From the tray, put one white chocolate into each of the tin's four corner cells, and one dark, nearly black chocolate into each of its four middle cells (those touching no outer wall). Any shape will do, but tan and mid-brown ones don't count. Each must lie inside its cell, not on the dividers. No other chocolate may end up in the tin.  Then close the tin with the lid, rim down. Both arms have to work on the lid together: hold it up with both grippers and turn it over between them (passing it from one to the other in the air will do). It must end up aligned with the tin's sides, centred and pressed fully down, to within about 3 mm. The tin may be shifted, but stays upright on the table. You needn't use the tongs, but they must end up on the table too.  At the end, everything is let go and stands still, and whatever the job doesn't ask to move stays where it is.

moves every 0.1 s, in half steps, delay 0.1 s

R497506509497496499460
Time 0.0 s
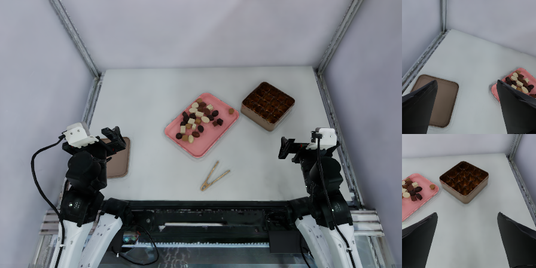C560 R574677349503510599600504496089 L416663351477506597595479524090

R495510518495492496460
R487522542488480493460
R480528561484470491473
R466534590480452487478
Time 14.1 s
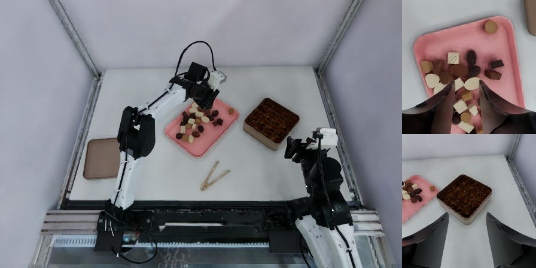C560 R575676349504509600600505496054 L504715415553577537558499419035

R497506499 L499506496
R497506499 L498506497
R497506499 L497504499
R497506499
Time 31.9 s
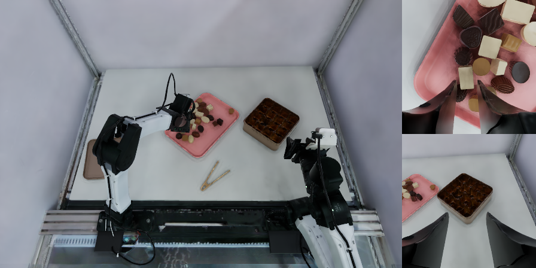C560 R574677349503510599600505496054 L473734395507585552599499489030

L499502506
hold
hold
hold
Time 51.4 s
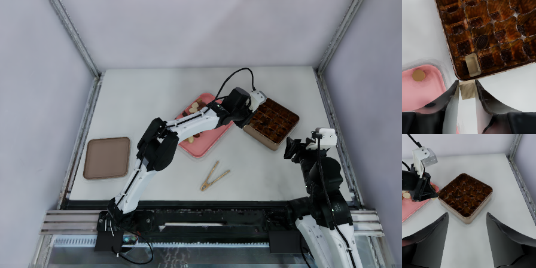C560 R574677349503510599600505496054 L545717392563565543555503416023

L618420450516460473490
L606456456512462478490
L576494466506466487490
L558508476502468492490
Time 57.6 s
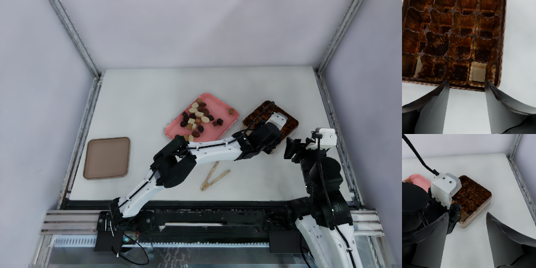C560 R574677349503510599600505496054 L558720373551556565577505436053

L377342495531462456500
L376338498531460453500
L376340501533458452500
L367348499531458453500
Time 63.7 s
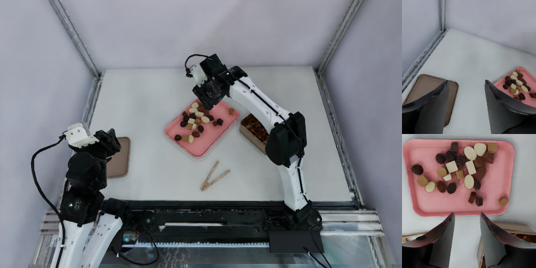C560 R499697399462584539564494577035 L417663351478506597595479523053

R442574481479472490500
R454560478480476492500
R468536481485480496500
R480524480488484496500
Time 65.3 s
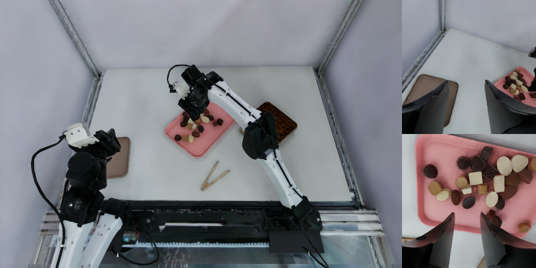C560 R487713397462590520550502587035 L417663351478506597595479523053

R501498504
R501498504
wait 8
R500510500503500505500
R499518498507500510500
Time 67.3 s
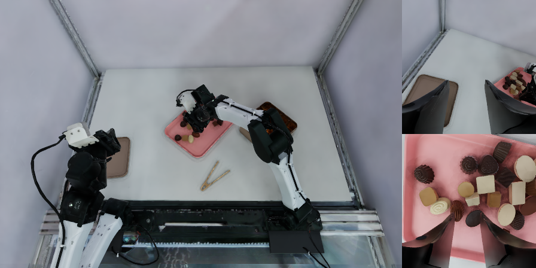C560 R486729394448581526547502588035 L417663351478506597595479523053

R484514513505504511500
R490528507502504506500
R496532501
R499532496
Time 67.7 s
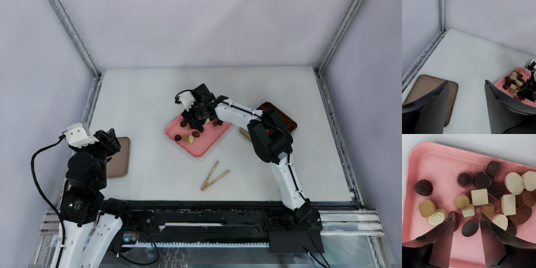C560 R483728398444577530547500588035 L417663351478506597595479523053

R503524493
R503518493
R504514495
R502508496
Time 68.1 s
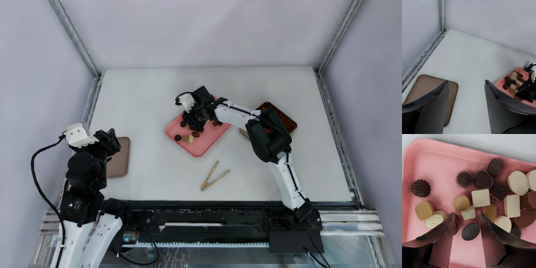C560 R484731397444577530548501588035 L417663351478506597595479523053

hold
hold
hold
hold
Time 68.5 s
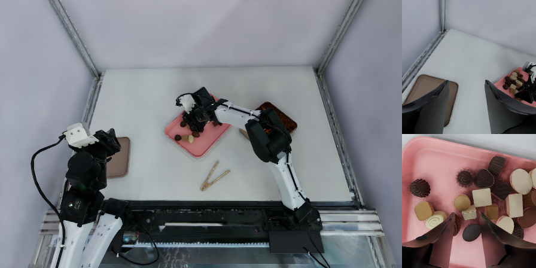C560 R484732397444577530548501587035 L417663351478506597595479523053

R500498500500498500466
R500498500500498500466
R500498500500498500478
R499498498500498500480
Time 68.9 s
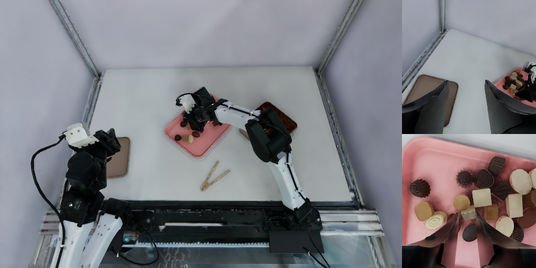C560 R484732397444577530548501587021 L417663351478506597595479523053

R500498500500498500480
R500498500500500500480
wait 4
R498486501501500502490
R499474503504500502490
R498440504509500506490
R497408507515500512490
R513382508518500512490
R531360511520502516490
R574376511514504510490
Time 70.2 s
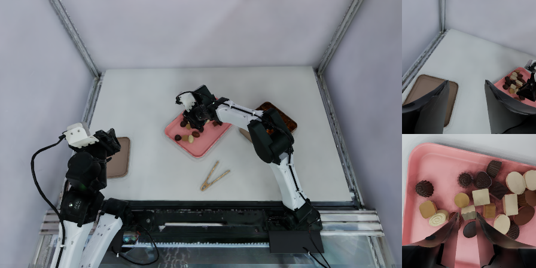C560 R484726397442575532548500588021 L417663351478506597595479523053

R612406510507506503490
R650440506498508494490
R668462499493508490490
R672468492491506487490
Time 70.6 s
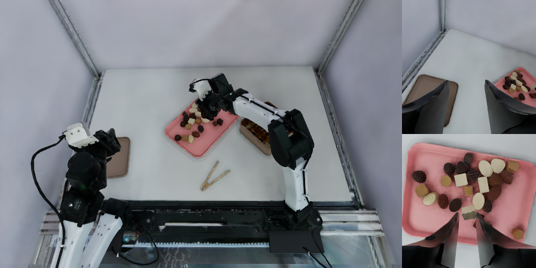C560 R499713400441572538553499585021 L417663351478506597595479523053

R670464485492504488490
R666460483492502488490
R664464480491502489490
R666468479489502488490
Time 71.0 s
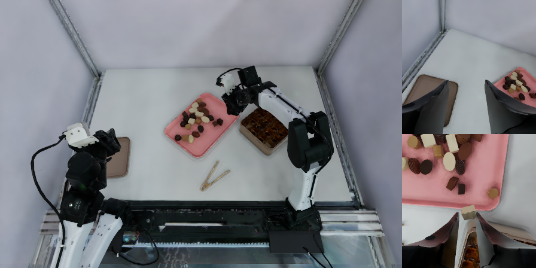C560 R526709402448576538559500581021 L417663351478506597595479523053

R665474477488500489490
R663478478488500489490
R661474482491500489490
R657476487493498490490
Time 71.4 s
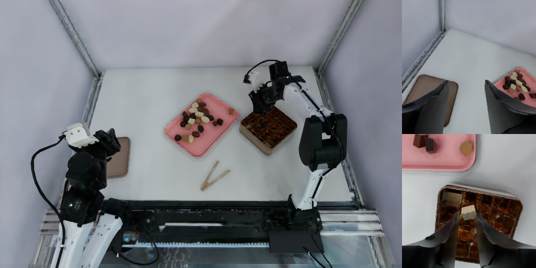C560 R554708401455582535565502576021 L417663351478506597595479523053

R654488487492498491490
R641504488489496491490
R628520487487496492490
R601522486487496494490
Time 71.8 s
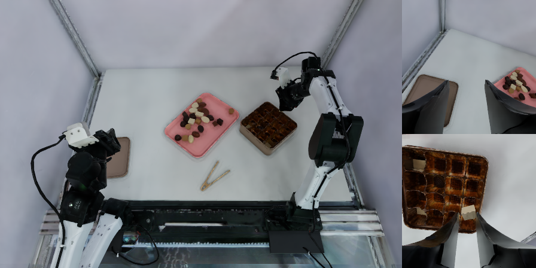C560 R579706401461585536569500573021 L417663351478506597595479523053

R584516485488496496490
R558504490493494497490
R542500491494494499490
R521498491494494499490
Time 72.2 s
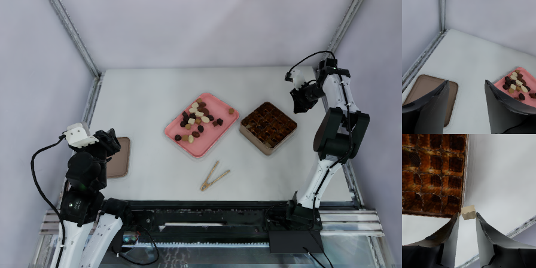C560 R593709401464587533569501572021 L417663351478506597595479523053

R509498492496494501490
R502498492
R500498493
R500496493
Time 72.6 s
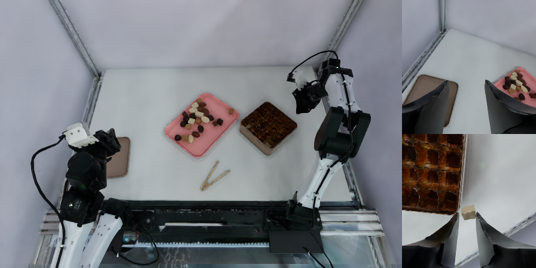C560 R595709400464588532568501573021 L417663351478506597595479523053

R500498493
R501498494
hold
hold
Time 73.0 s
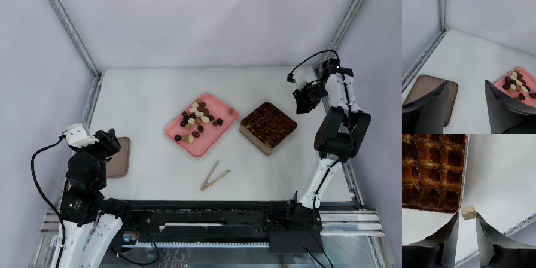C560 R595709400464588530567502574021 L417663351478506597595479523053

hold
hold
hold
hold
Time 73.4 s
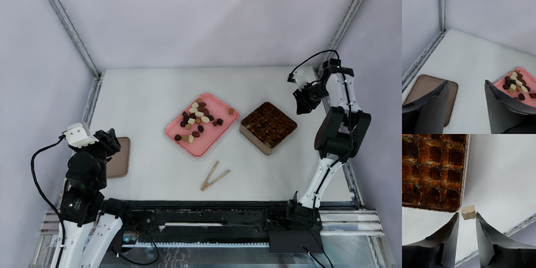C560 R595709399463588530567503574021 L417663351478506597595479523053

hold
R493498490
R488498479
R477500458
R466496438
R464496449506502498490
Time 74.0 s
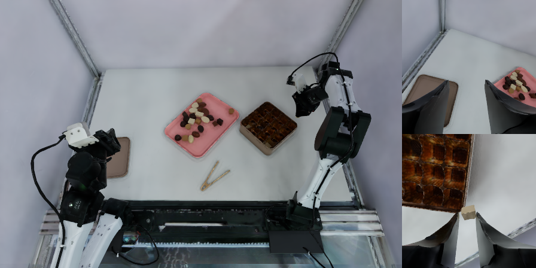C560 R594712396462588527567507574021 L417663351478506597595479523053

R466498474511502495490
R469516501511502495490
R472536512508502497490
R482540509505502497490
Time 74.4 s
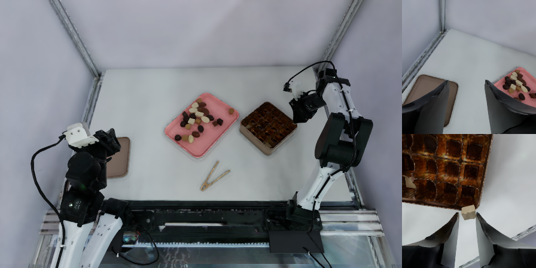C560 R590713391462588528567505574021 L417663351478506597595479523053

R491540508505504497490
R493542504
R494546502
R493546500
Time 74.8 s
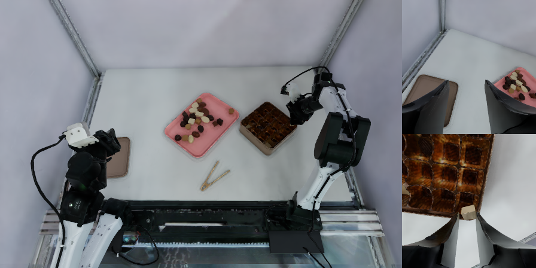C560 R589717392462587531567503574021 L417663351478506597595479523053

R493546500
R492538498
R492528498
R491520497
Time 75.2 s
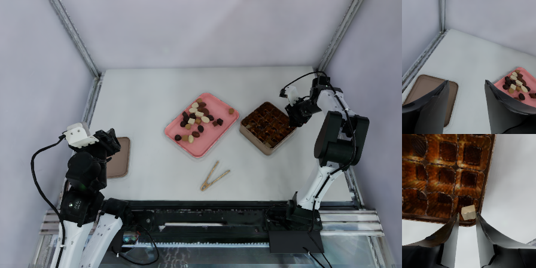C560 R589722392463587532567502574021 L417663351478506597595479523053

R492516496
R491516494
R491516494
R491514494496502498514
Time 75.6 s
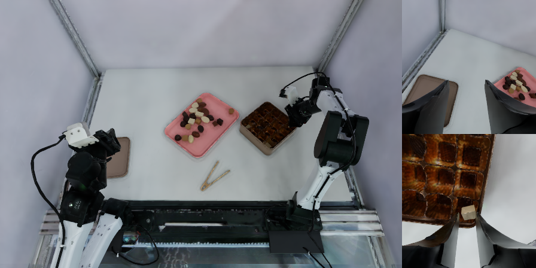C560 R589722392463587532567502574021 L417663351478506597595479523053

R497508495496502498505
R501504497
R503502498
R503502498
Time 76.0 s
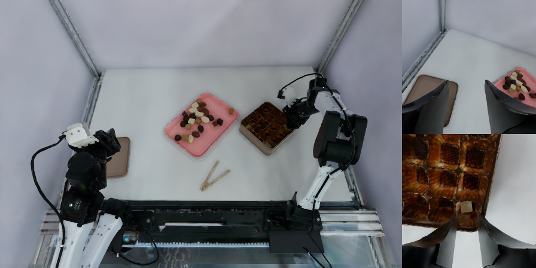C560 R588723392463588531568502573027 L417663351478506597595479523053

hold
hold
R502490499503498501500
R500478500506498498500
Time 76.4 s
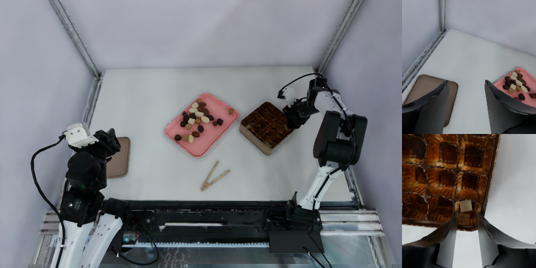C560 R588724392464588531568502573026 L417663351478506597595479523053

R499450503515498497500
R502422506523500495500
R488408511527506494512
R474400515530514495512
R441424515522530497509
R417452516514544500500
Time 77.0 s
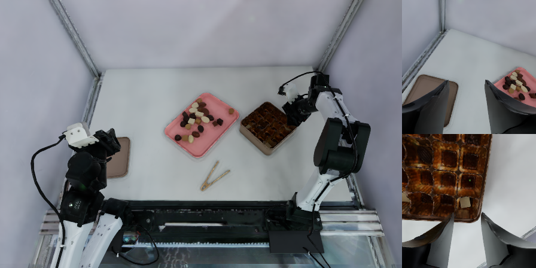C560 R586714392467586540570494571037 L417663351478506597595479523053

R391472520508564504500
R378476526509578506500
R371470533512592507500
R370464536514600507500
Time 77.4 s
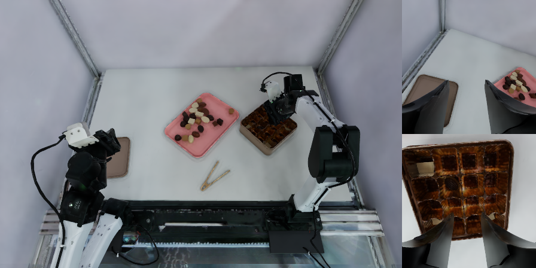C560 R566714392477587544583494555038 L417663351478506597595479523053

R374462538516606509500
R376464544516610509500
R378468547516610509500
R383476537510608508500
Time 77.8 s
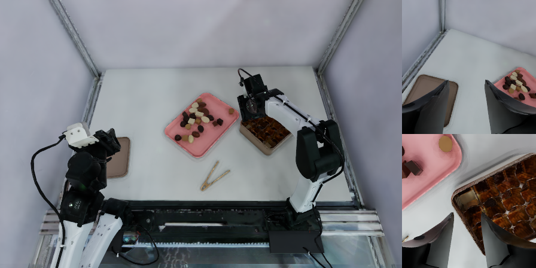C560 R540713395495586551598495518038 L417663351478506597595479523053

R397478525509602506500
R414478519508594504500
R439480509506582501500
R457480504504570499500
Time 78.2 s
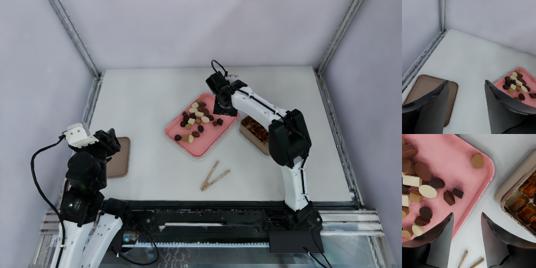C560 R518712400513585551597499477038 L417663351478506597595479523053

R480482499502554496500
R495482496503542493500
R512480492502528492500
R518480495503518491500
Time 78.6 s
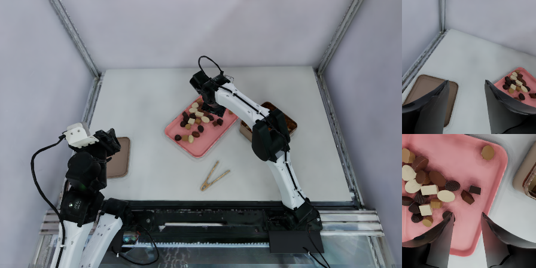C560 R509713401523585547589501455038 L417663351478506597595479523053

R521478498504512492500
R519478504504508492500
R514478507507504493500
R513478508507504493500
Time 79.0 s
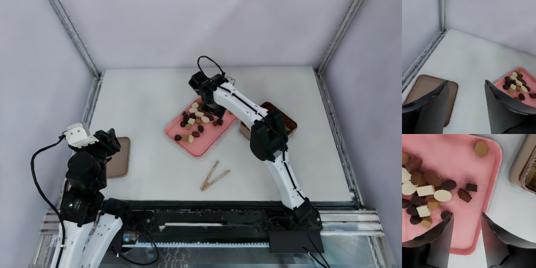C560 R510713399526586544587499450038 L417663351478506597595479523053

R512482507506502494500
R508486504
R505492504
hold
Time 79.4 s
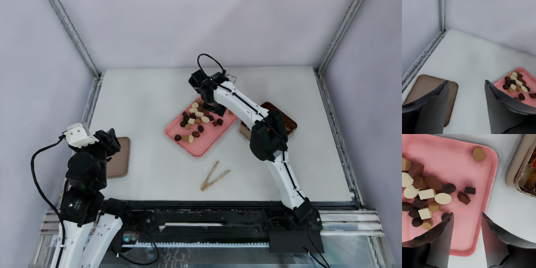C560 R512710400529584546586499449038 L417663351478506597595479523053

hold
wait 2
R501512504
R502522506
R504548514
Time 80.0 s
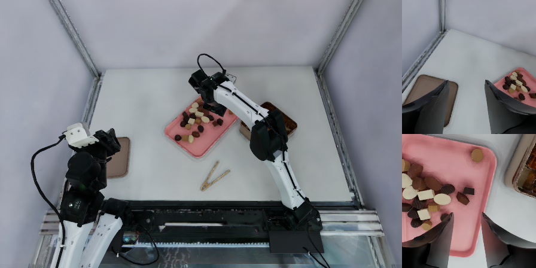C560 R512710400529584546586498449038 L417663351478506597595479523053

R510572519
R510582519
R511576524
R509564525
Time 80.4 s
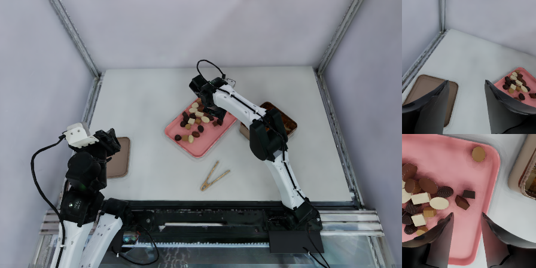C560 R512718401530584546586497449038 L417663351478506597595479523053

R509558521
R509556518
R507556514
R509554513
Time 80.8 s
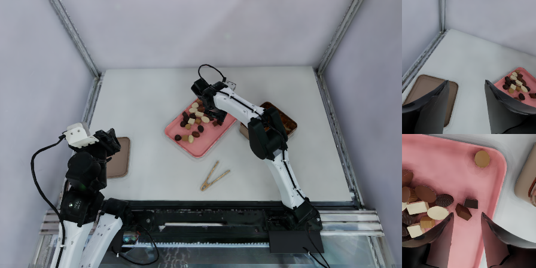C560 R513724403529583547586499449038 L417663351478506597595479523053

R509552511
R510542508
R509532503
R508524502
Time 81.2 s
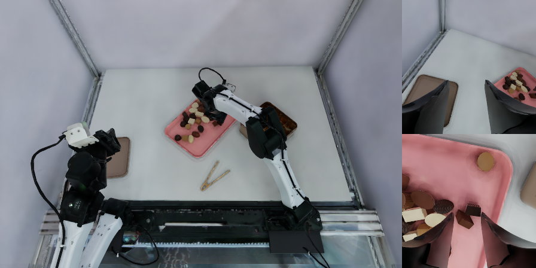C560 R513728405529583548586499449038 L417663351478506597595479523053

R509522499
R511522498
R511522498
R509518496
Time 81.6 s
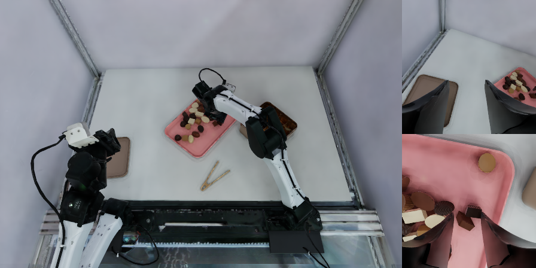C560 R514729405529583548586499449038 L417663351478506597595479523053

R503510501
R497504499
R494502499
R496502498
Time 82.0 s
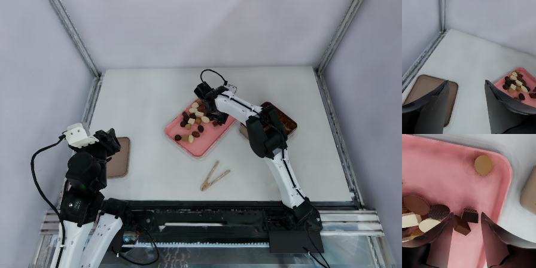C560 R515731405529583547586498449038 L417663351478506597595479523053

R496500498
hold
hold
R501500497500502500463
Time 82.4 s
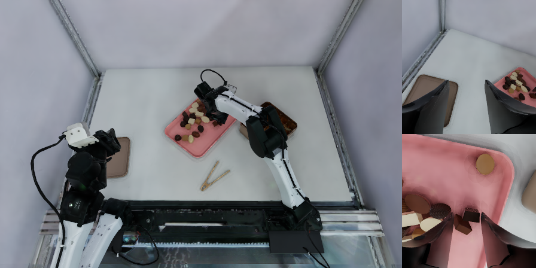C560 R514731405528584547586499450038 L417663351478506597595479523053

R501500497500502500463
R499500498500502500475
R499500498500502500476
R499500498500502500476
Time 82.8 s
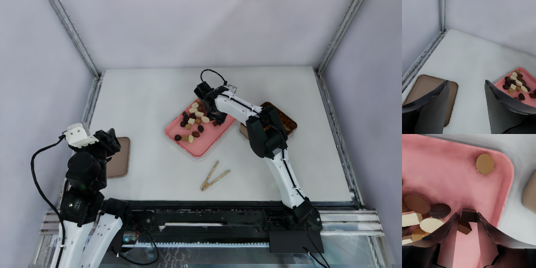C560 R515731405529584547586499450026 L417663351478506597595479523053

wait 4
R501488502503500501490
R501478502504500502490
R498448504509500506490
R497418507515500512490
R502384506522498514490
R507350507527496518490
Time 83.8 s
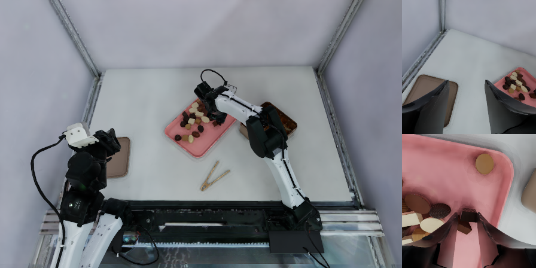C560 R515730405528584547586499449026 L417663351478506597595479523053

R533346502528490517490
R557358498525484512490
R599394487517476503490
R623418486512470499490
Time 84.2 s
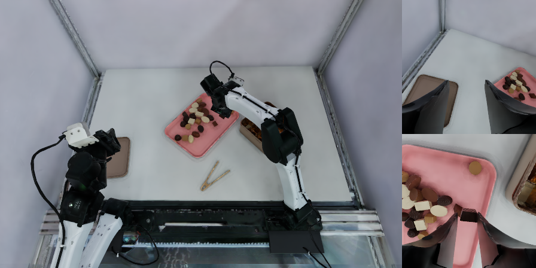C560 R520714403523581554587508451026 L417663351478506597595479523053

R635436480509462496490
R637438482511456495490
R630446483514452493490
R626456484514450493490
